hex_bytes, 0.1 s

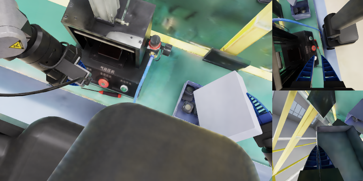R 338 703 88, -47 -6 88, -70 62 -34, 2. L -164 696 145, 36 91 -21, -50 0 -86, 23. Camera 916, 0 99 15, 100 0 0

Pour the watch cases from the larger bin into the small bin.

7FA7947C977B85E6E6FFF800800800800800800C3A
